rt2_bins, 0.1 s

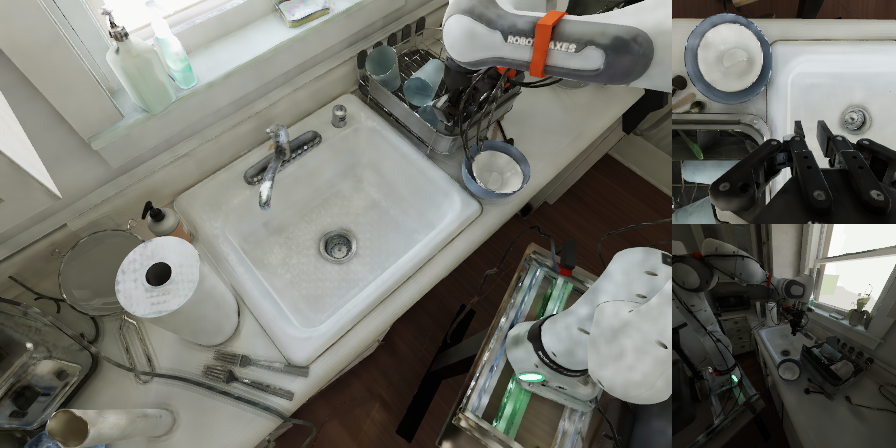R 420 -231 237, -18 4 -98, 29 96 -2, 17. Camera 335 373 835, 24 -39 -89, -84 -55 1

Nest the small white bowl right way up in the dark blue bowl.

0 128 128 128 128 128 128 207
